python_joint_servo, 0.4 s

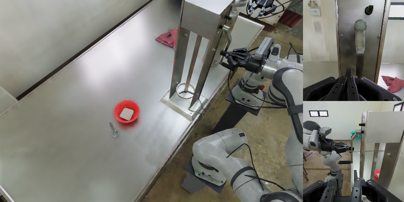R joints 14 -75 -35 -140 40 80 -75, 169 -254 625, 7 96 -28, 100 -7 0, 30. L joints -36 -75 -40 -153 33 127 -75, 191 9 576, 98 -5 -17, -5 -100 0, 0. Camera 86 706 1198, 31 -42 -85, -81 -58 -1
right.servo_j([0.248, -1.301, -0.607, -2.445, 0.700, 1.401, -1.308])
right.gripper.move(0.030)
left.servo_j([-0.624, -1.318, -0.693, -2.668, 0.582, 2.212, -1.301])
left.gripper.move(0.000)

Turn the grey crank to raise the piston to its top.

left.servo_j([-0.498, -1.188, -0.800, -2.525, 0.559, 2.216, -1.362])
